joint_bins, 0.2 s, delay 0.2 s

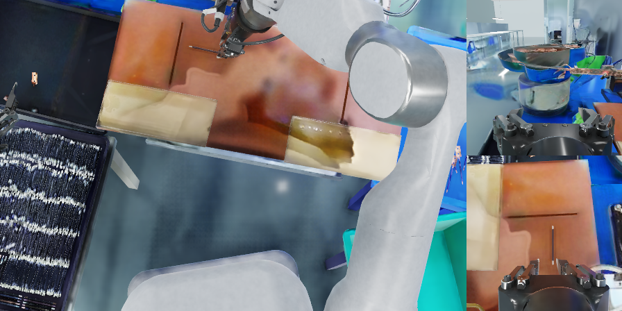R joints -118 -75 51 76 98 -17 -40, 592 -101 47, 12 31 -94, 94 -35 0, 28. L joints 76 -45 -49 -121 -50 34 6, 541 326 154, 93 -25 -27, -26 -96 -1, 88. Camera 85 -47 1136, 25 -4 -97, -15 -99 0

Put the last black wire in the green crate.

125 126 129 124 128 127 127 83 128 128 128 128 128 128 128 255
